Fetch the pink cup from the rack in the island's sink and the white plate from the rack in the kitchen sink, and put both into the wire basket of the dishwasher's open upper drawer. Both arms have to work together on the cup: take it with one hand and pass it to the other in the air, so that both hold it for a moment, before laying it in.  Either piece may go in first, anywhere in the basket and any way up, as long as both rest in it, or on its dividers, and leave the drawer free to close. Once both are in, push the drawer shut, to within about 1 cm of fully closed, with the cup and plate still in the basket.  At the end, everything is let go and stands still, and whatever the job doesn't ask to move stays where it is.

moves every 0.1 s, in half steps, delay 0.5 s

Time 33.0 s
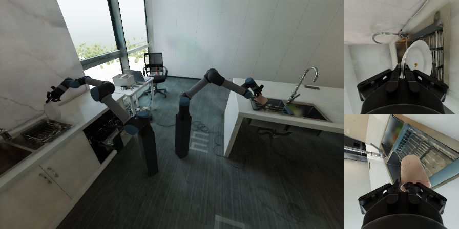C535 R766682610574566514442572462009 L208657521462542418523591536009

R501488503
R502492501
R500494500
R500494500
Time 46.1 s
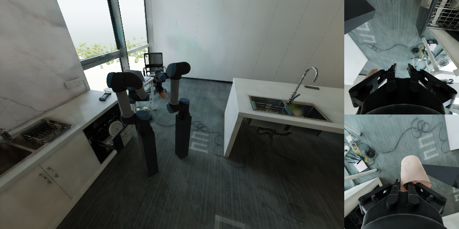C535 R460696658503600504578500437009 L410700616521579558404505527035

L611470537523550507500
L608472538523550507500
L593476533521542508500
L578480528519536507500
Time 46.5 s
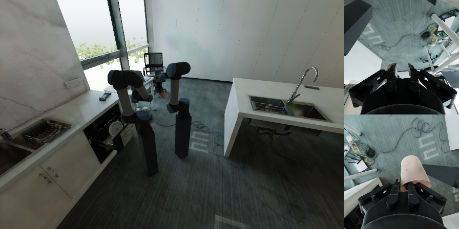C535 R460696658503600504578500437009 L430694623537570561418494556035

L556486518514526504500
L542490513508520502500
L522496506504510500500
L510498502
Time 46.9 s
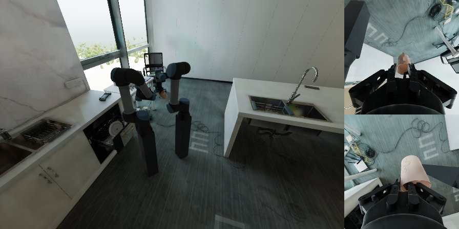C535 R460696658503600504578500437009 L449688630552563557439480577035

hold
hold
hold
hold
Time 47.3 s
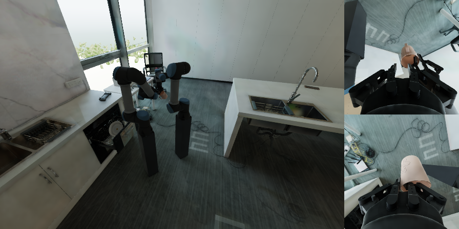C535 R460696658503600504578500437009 L459686634560560553453473584035

L508510506
L515516511497500501500
L526528521
L532532526496500503500
L536538531
L534536531
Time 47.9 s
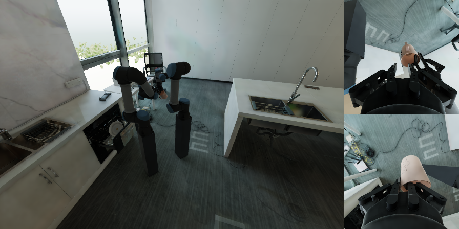C535 R460696658503600504578500437009 L460685634560559553454472584035

L531532528
L526526524
L524522520
L523522522
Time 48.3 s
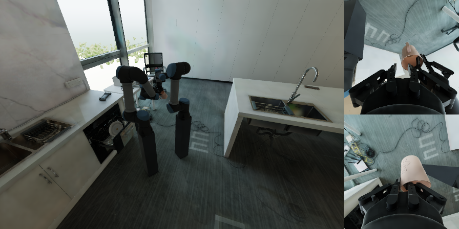C535 R460696658503600504578500437009 L464690637560561552454473585035

L519520520
L516518517
L509510509
L505504504
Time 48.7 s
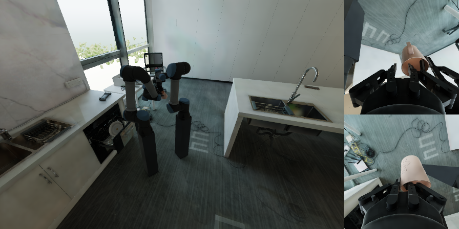C535 R460696658503600504578500437009 L470696642560561552454473585035

hold
hold
L501500503499500502464
L502500501499500502464
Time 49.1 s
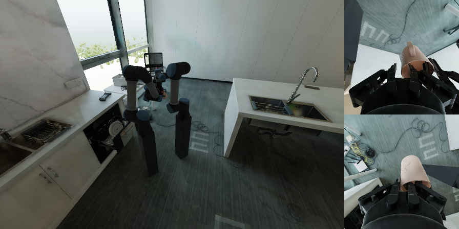C535 R460696658503600504578500437009 L473700645560561552454473585035

L500500500500500500465
L500498500500500500480
L501500498500500500491
L501500498500500500491
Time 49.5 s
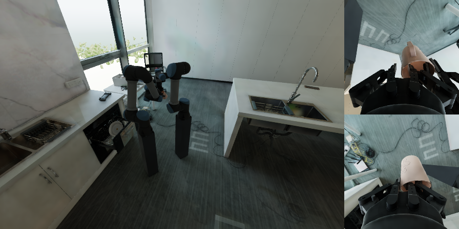C535 R460696658503600504578500437009 L473700645560561552454473585035

L501498498500500500491
hold
hold
hold
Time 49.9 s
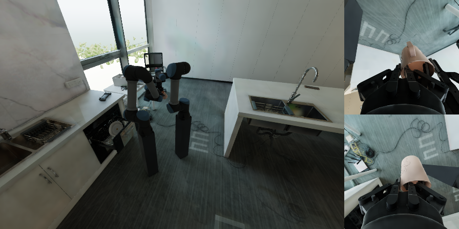C535 R461696658503600504578500437009 L473700646559562552454473585009

hold
hold
hold
hold
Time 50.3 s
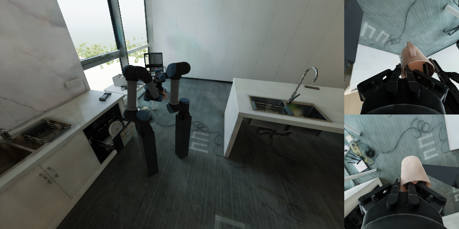C535 R461696658503600504578500437009 L473700645559562552454473585009

hold
R498500499500500500522
R498500499500500500522
R500500500500500500522
R500500500500500500512 L500500500500500500493
L499500502500500500493
L499500502500500500493
hold
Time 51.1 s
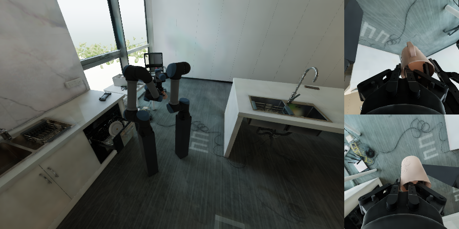C535 R461696658503600504578500437014 L473700645559562552454473585008

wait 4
R498488499
R498474499
R498448499
R499430497
R500420513
R502422529
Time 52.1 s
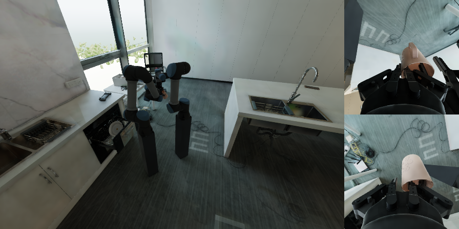C535 R460696658503600504578500437031 L474700645559562552454473585008

R503436550 L484500492498494499493
R506450558 L470500484496490498493
R506470549 L441500470493478497493
R505478536 L424500460491472496493
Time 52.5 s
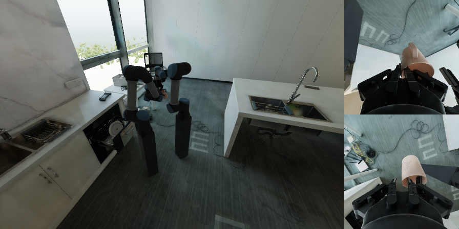C535 R460687658503600504578500437031 L474700645559562552454473585008

R503490517 L392500442488460492493
R503496508 L377500433486454491493
L362500426485448491493
L361500425484448492493
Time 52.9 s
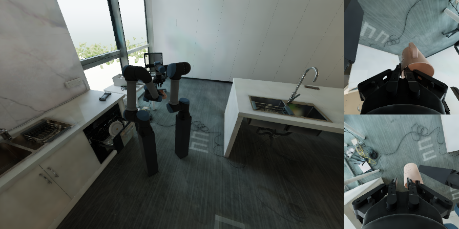C535 R460676667503600504578500437031 L470700644557562553450475583007

L357500424484446492493
L358502422484446492493
L360502423485446491493
L360504421485448491493
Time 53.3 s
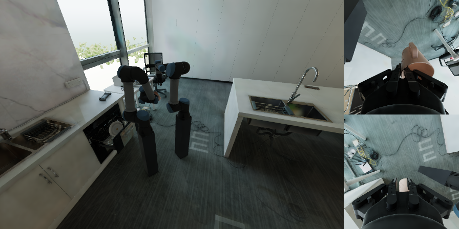C535 R461674670503600504578500437031 L451701634545565561430484570007

L359508420483448490493
L360512418482446491493
L363516415482446491493
L364518414484446492493
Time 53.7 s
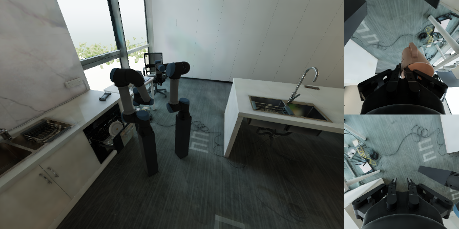C535 R461674670503600504578500437031 L425701620527570566410493543007

L367524411484446492493
L367526411482446491493
L370530410482446491493
L370532410485446491493
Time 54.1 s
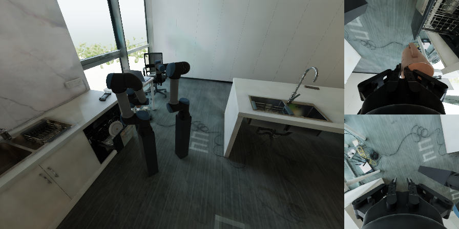C535 R461674670503600504578500437031 L399702606509576564401502511007

L375538408485446491493
L375540408484446492493
L379544405482446491493
L379548405484446492493
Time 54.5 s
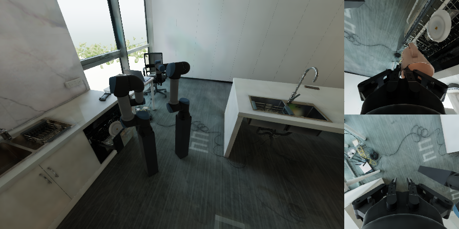C535 R461674670503600504578500437031 L374707590492583555403506476007

L385550406485448491493
L391550408484450492493
L407542421486456493493
L421536434489464495493
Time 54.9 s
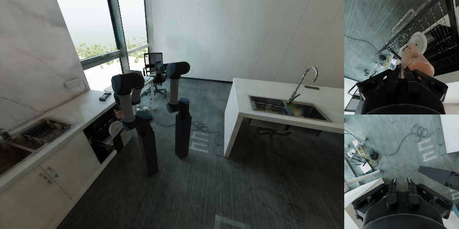C535 R461674670503600504578500437031 L351714573480589541417507444007

L446526455493474497493
L463518467495482497493
L483508485496490498493
L492502494
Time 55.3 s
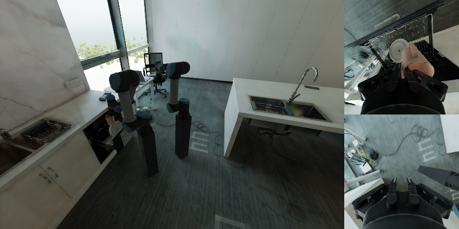C535 R461674670503600504578500437031 L330723556474594523440503420007

hold
hold
hold
L496514500
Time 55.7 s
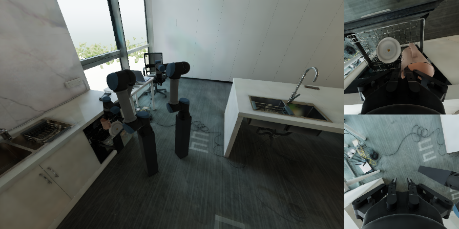C535 R461674670503600504578500437031 L320727548473595514453500412007

L489528499
L478554499
L470568499
L461590497
L457600497501502498493
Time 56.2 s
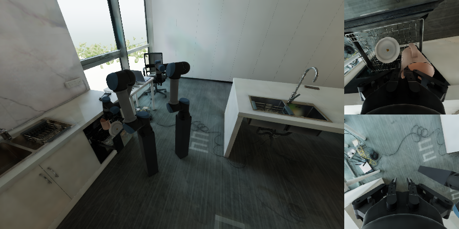C535 R461674670503600504578500437031 L319728547473595514454500411007

L457608497
L459606498
L470594497
L479584497
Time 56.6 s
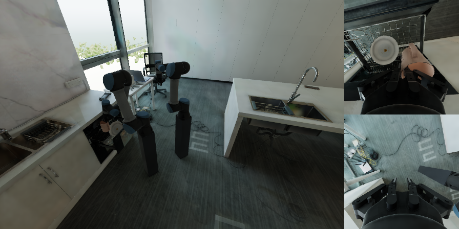C535 R461674670503600504578500437031 L315738547473595514454500411007

L492570498
L496564500
L500554500
L500550500
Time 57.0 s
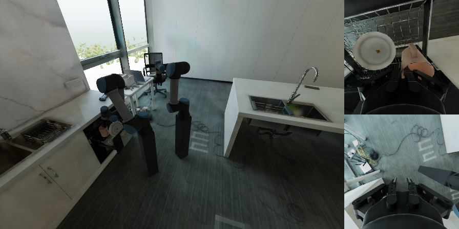C535 R461674670503600504578500437031 L308757547474596514454500411007

L502536501
L502528501
L500518500
L500518500
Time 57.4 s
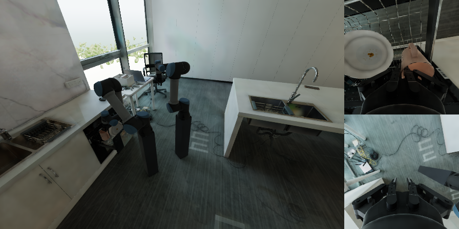C535 R461674670503600504578500437031 L306770546474596514454500411007

L499510502
L501506503
hold
hold
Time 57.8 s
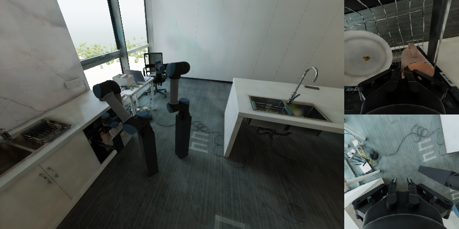C535 R461674670503600504578500437031 L306776546474596514454500411007

hold
L502500501500500500527
L502500501500500500527
L500500500500500500527
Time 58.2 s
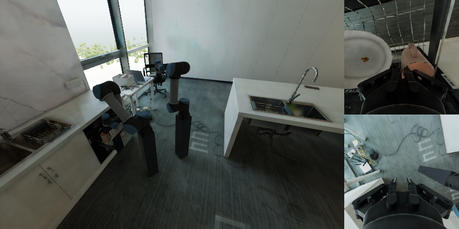C535 R461674670503600504578500437031 L305778546474596514454500411007

L500500500500500500517
L501500498498500499505
hold
hold
hold
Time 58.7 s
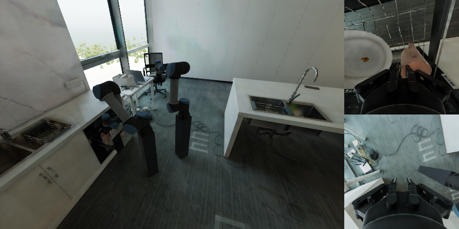C535 R461674670503600504578500437031 L306778546474596514454500411023

hold
hold
hold
hold
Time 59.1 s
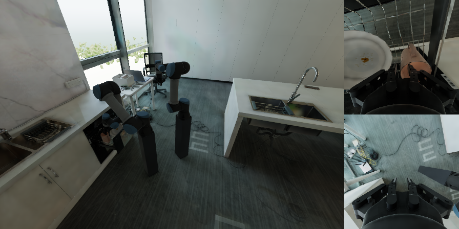C535 R461674670503600504578500437031 L306778546474596513454500411034

R494510493504496502500 L503486499
R488522483505490503500 L506474496
R476540467512480503500 L512454494
R468552456515474505500 L517442492
R455572441522464506500 L522428491
R448584431523458507500 L523420489
R442596422527452508500 L527410490500500500512
R440598421527452508500 L530404492500500500512
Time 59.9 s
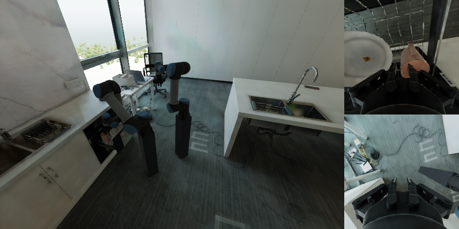C535 R460677668502600506580502440031 L306775546474596513454500411034

R438600420529450509500 L533400491502500501522
R436600419527450508500 L533398491502500501511
R437602417527450508500 L533398491500500500520
R436602419527450508500 L535398492500500500511
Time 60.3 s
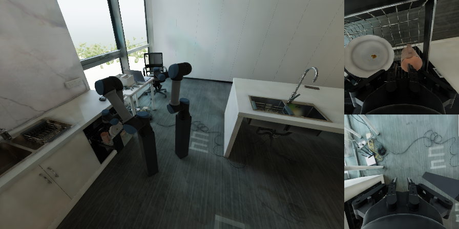C535 R452691658496598519591512461031 L310762544474596513454500411034

R435602418529450509500 L536400490500500500519
R434602420527450508500 L533402491500500500510
R432604419527450508493 L530416492501500498515
R431604421527450508493 L525428494500500500507
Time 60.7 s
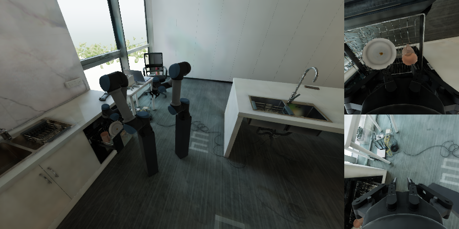C535 R441710643482593532598521494031 L316743543474596514454500411056

R429602420527450508489 L517448497500500500509
R427602421527450508500 L510460498
R424602422527450508491 L504482500
R424602422529450509495 L502492501
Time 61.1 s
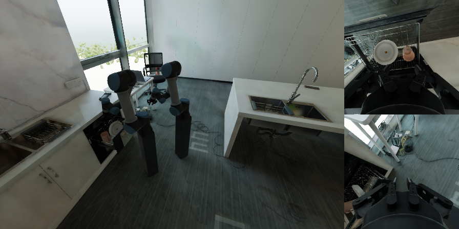C535 R429728629465585540593525529031 L322725541474596514453500412075

R424600422527452508490
R424600422527450508495
R427596426527452508491
R430594427527454508495
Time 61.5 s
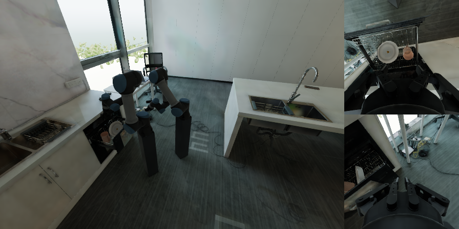C535 R416747614448575540577522560019 L325716540474596514453500412084

R441578437521462508493
R450566446517468506500
R465544461512476503500
R473534472510482502500
